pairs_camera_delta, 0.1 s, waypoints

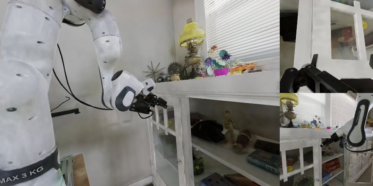R 126 86 693, 66 49 57, -65 1 76, 89. Camera -7, -9 -99 -7

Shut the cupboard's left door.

done
